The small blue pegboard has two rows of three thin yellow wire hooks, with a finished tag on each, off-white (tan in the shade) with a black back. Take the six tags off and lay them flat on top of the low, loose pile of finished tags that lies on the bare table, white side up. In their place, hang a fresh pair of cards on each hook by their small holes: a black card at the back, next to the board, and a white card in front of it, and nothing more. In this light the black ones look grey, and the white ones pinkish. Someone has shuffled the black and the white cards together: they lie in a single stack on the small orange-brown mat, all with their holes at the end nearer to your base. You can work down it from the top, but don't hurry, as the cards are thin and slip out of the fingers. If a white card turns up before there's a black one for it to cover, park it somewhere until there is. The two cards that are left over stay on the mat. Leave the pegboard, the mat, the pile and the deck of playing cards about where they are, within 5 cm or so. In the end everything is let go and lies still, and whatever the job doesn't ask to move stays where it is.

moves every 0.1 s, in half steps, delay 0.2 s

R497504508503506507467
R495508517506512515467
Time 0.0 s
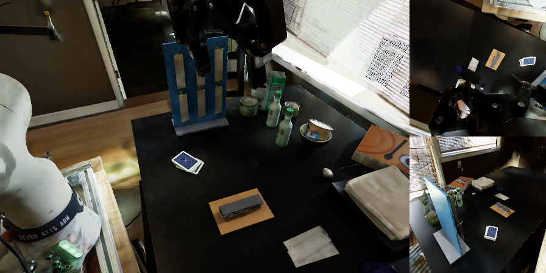C540 R507533322521598494436518574088e376478301

R491514531510522526470
R491514543512530536478
R491516555516536541488
R494516566515536543500
R492520574515538545500
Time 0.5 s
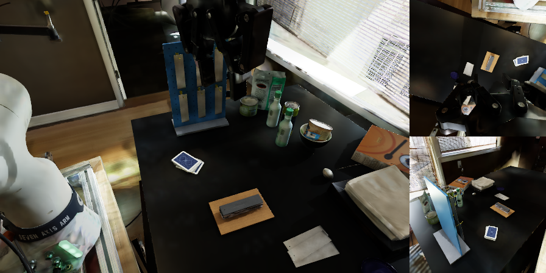C540 R504537325509600497442507581056e380476303

R491522582515538545500
R488524587513538545500
R488526591513538545500
R485526593513536545500
R485526595513536545500
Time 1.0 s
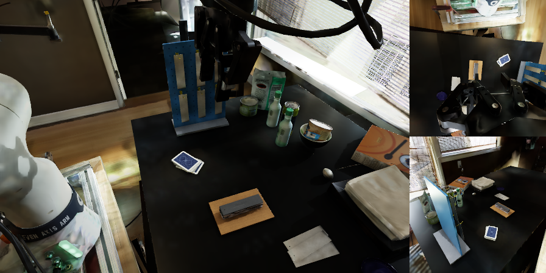C540 R501543339483598509462485591055e395469309

R491516571509526534500
R491516571509526532500
R488518577511528534500
R488512565509524530500
R487516571509526532500
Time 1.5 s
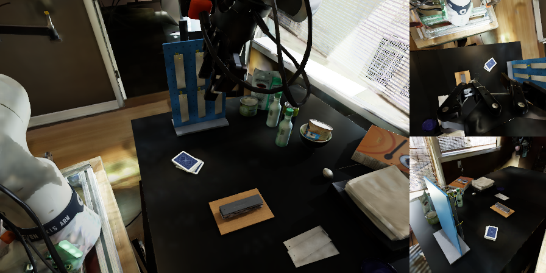C540 R498550353464591522484471595055e407467313

R486518579509528534500
R489514569507524530500
R486518573509524530500
R486522579511528534500
R485518570509524530500
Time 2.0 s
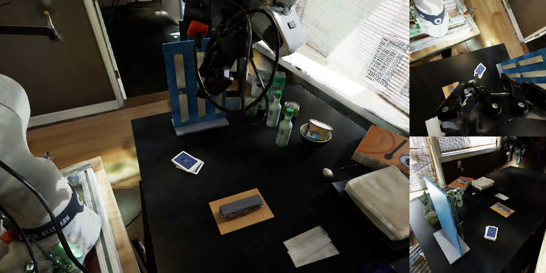C540 R495555366453582533504464593055e415466317

R482524574509526532500
R479526580511528534500
R483522570507526530500
R482526574509526532500
R483530580509530532500
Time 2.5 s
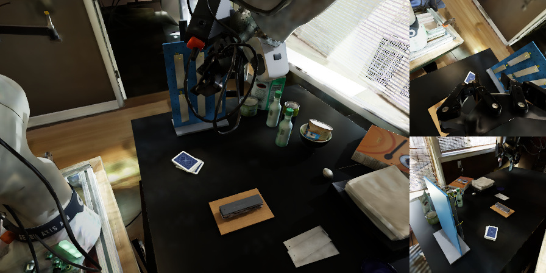C540 R492560379445569547525460588055e423467321

R487526571508526528500
R486530573507528530500
R485532581509530532500
R489526569506526527500
R486530573507528530500
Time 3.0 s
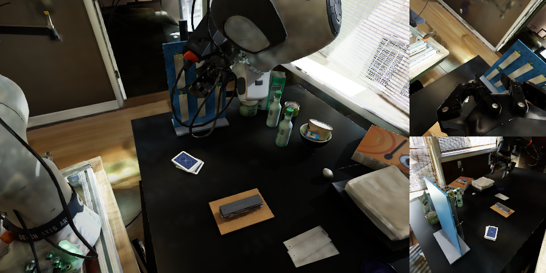C540 R489565391441554559545461580055e429468324

R487532579509530534500
R490524563506526527500
R489528567505528529500
R488530573507530533500
R487530581510536540500
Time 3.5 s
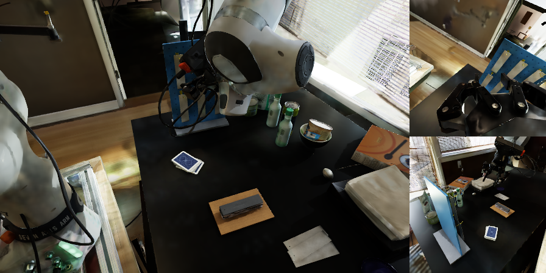C540 R486571404442539572563466570055e436469329

R485536581512536542500
R491528559507526532500
R494526552505526531500
R496518548505526529500
R497512544506524527500
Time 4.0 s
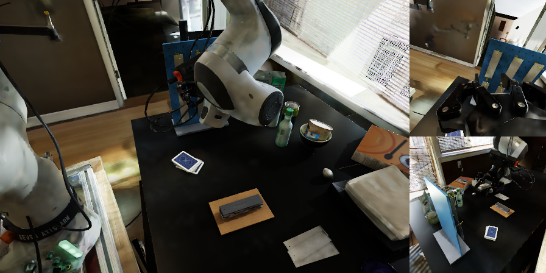C540 R483576417450521584581477554055e442472334

R494512540506524527500
R494510536506522527500
R495506530506520525500
R496504526506518523500
R497498520505512519500
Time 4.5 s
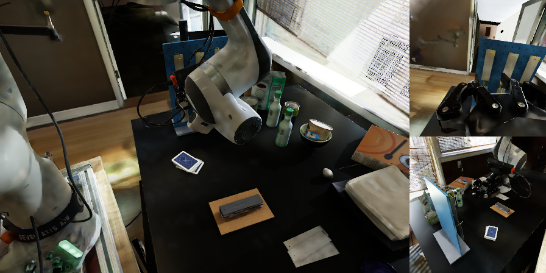C540 R483580424460511591590487541055e446474337

R497496520505512519500
R497496520507512521500
R497496522507514521500
R495496517505512517500
R496496512504508513500
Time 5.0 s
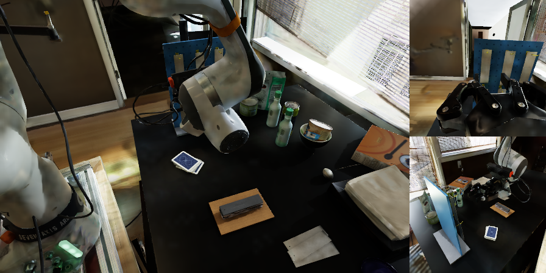C540 R482581427466504594594494534055e448476339

R499492508503504509500
R501490506503504507500
R501490506501502506500
R501490506501502506500
R499492506501502506500
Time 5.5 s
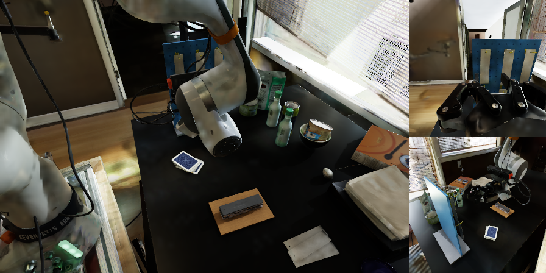C540 R482582428469501595595498531055e449476340

R497494504
R498496502
hold
hold
hold
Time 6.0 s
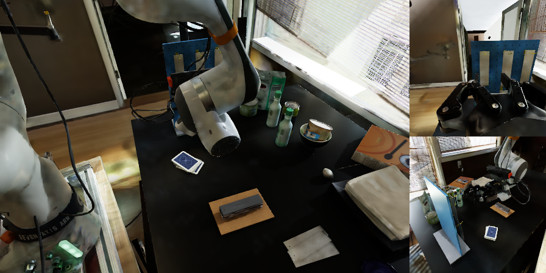C540 R482581429470500595595500530055e449476340

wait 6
R493496519
R484494538
R475494557
R469498566
R473504567
R480506560
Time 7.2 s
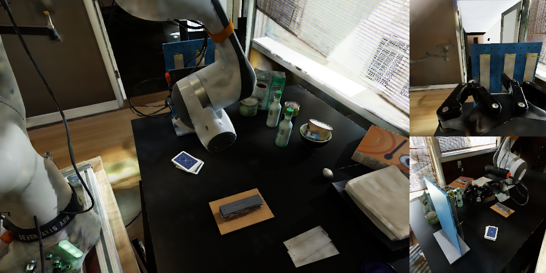C540 R480579434471498596596500529055e447476341

R490508553
R497508546
R501510533
R504510529
R504512527
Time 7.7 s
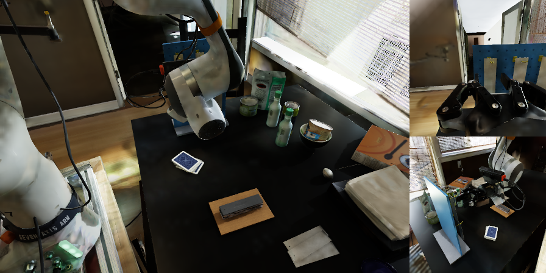C540 R475578443470498595596501530055e445476344

R502512529
R501514531
R502514527
R502516527
R504516525
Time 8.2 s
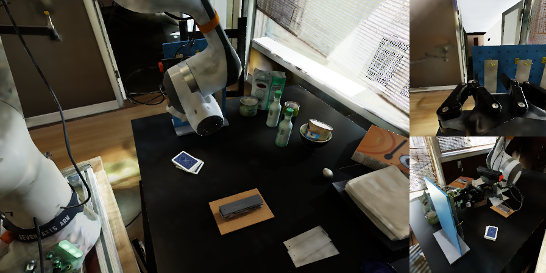C540 R474578446471498596596500529055e445476345

R504516523
R505518519
R505518517
R506518515
R508518513
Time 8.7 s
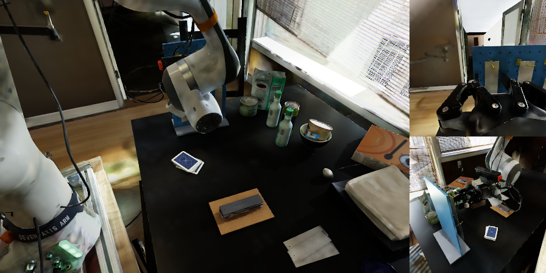C540 R474577448471498596596500529055e445476345

R508518513
R506516513
R504512511
R503508507
R502504502
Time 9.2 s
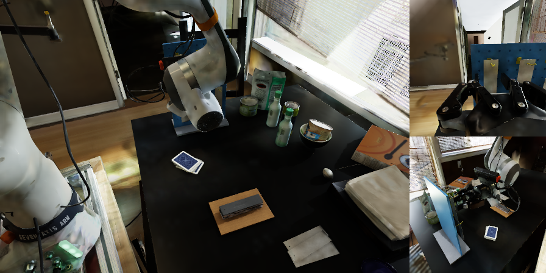C540 R474579449470500596596500530055e445476346

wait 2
R501496496
R501496496
R501496496
R501496496
R501496496500502498471
R501496496500502498471
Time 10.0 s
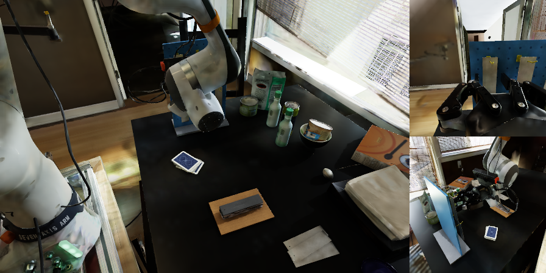C540 R475580450470500595595501530055e446477347

R499496496500500498474
R499496496500500498483
R499496496500500498492
R499498496500500498495
R497500495500500500495
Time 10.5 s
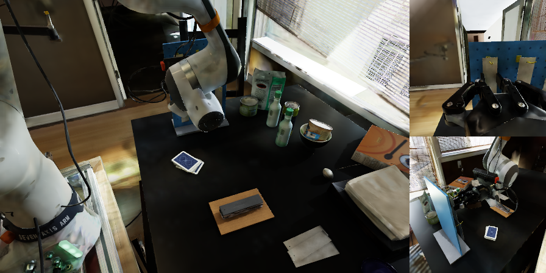C540 R475580450470500596596500530031e446477347

R497500495500500500495
R497502495
hold
hold
hold
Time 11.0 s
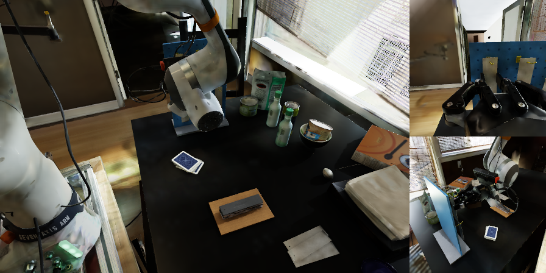C540 R475580450471500596596500529031e446477346

R500496498
R499494496
R500492490
R501494484
R504494476
R505494470
R503492470
R501488470
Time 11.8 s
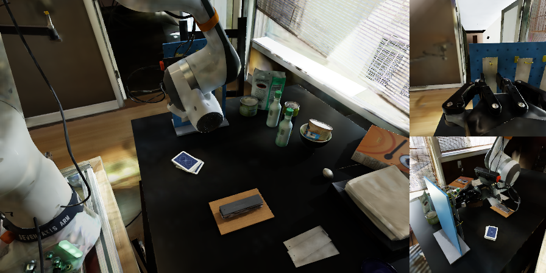C540 R476579448472500596596500528031e445476345

R498484471
R496482473
R495482479
R495482481
R493482481502494502490
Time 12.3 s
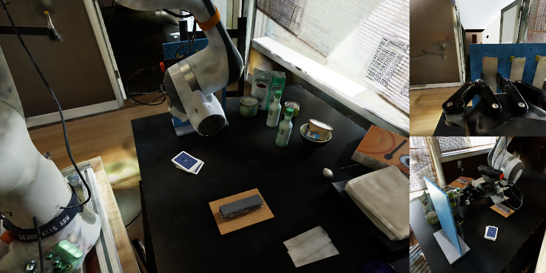C540 R477578443473501596596499527031e444475343

R493484481504494503490
R495486479503496505490
R496488477501496504490
R495492479501496504490
R494492485501494504490
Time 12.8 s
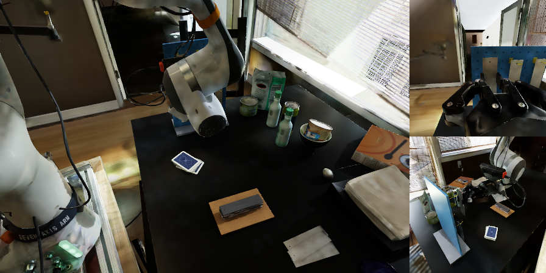C540 R477577441473501596596499527031e443474341

R493490491501494504490
R495492495501494504490
R495492495501494504490
R495492495501494504490
R496494497
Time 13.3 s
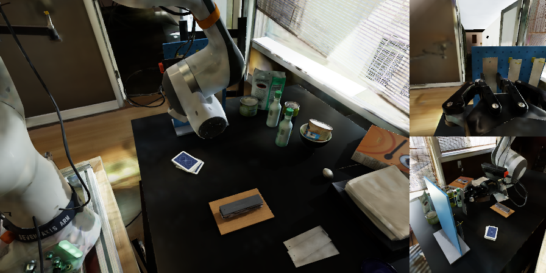C540 R477576439472501596596498528031e442473340

R500496498
hold
hold
R504498503
R503500505
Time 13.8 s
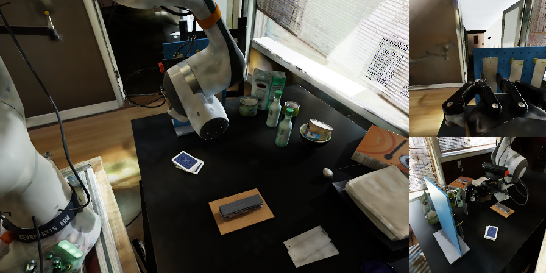C540 R476576438470500596596500530031e442473340

hold
hold
hold
hold
hold
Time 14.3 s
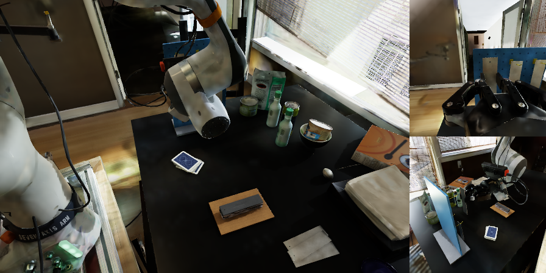C540 R477575438470500595595500530031e443473340

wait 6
R502502488
R506502477
R517506456497496493490
R530510440494492487490
R542514428492484476490
R549518421489478468490
R539512443492482472490
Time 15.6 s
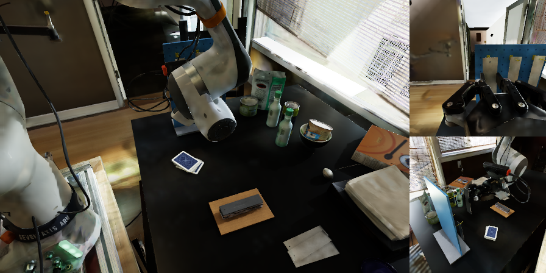C540 R478578433467505594594498534031e443474339

R539518445492482472490
R540526441493480470490
R537530443492480472490
R546534438492480472490
R551538435493480470490
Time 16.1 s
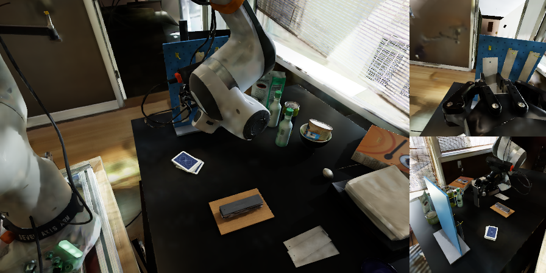C540 R486581420456518588588487546031e446474336

R551538435493480470490
R553538432493478470490
R554540430493478470490
R556540428493478470490
R558540428492478472490
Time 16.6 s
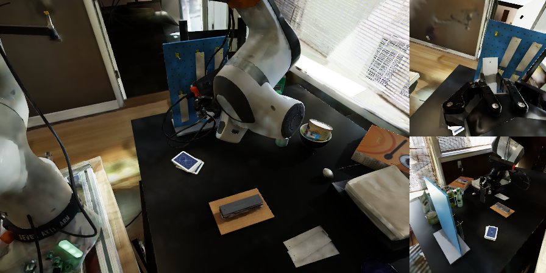C540 R494587407449532580578478558031e450476335

R558542428492478472490
R558542428492478472490
R543534448496482477490
R545534448496482477490
R547538445494482475490
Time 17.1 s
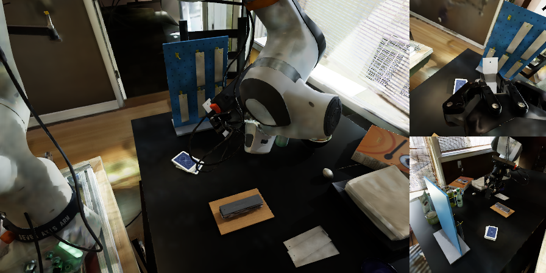C540 R504594393446546570566472570031e455479335

R553540435492480472490
R543532448495484479490
R545532446495482479490
R548536441496480477490
R555542434494478475490
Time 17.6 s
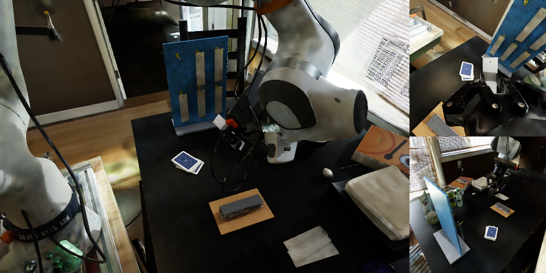C540 R512600383446557561555469578031e459481335

R543534448497482479490
R545536446495482479490
R548538443494480477490
R553542433494478475490
R543532448497482479490
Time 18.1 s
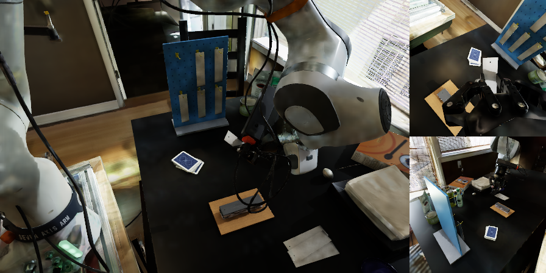C540 R520606372447567552542468585031e463484336

R543534446495480479490
R548538441494478477490
R553542433492476474490
R542534450495480479490
R543536448495480479490
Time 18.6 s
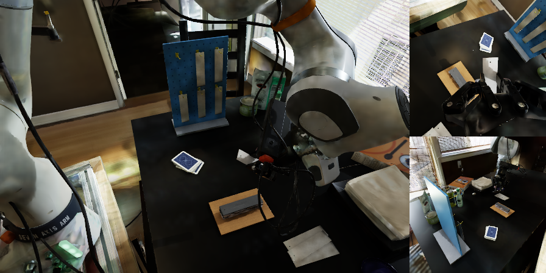C540 R528612361452577542529469591031e466486336

R546540442495478479490
R551544433494476475490
R539534447495482481490
R541536446495480481490
R544540442493478479490
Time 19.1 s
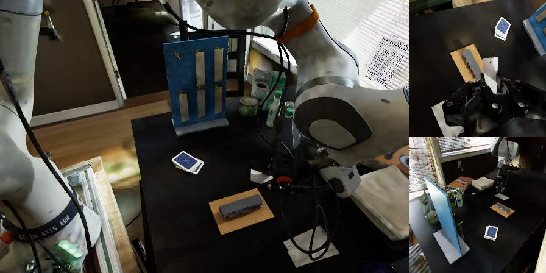C540 R537619350459585532515472595031e469489336

R551544435492474474490
R553550432490472472490
R554552430490472472490
R547550435490474474490
R547552435490472474490
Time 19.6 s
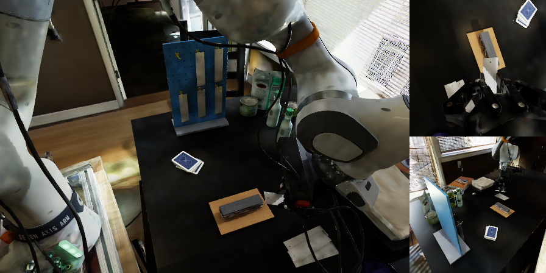C540 R546626339468592521500478597031e471492336

R547554433488470472490
R537546443490472476490
R533550444488470472490
R531550446486468472490
R519540458490474476490
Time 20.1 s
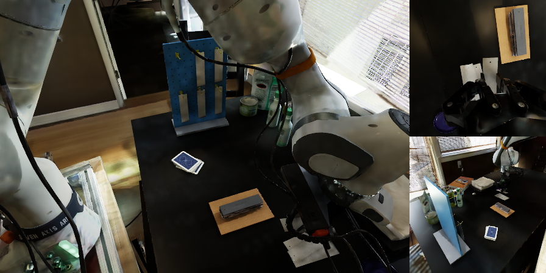C540 R556635328483598510484487598031e475496337

R512542465491476480490
R508540475493478483490
R505538479494480485490
R500536486498486489490
R495532491499490494490
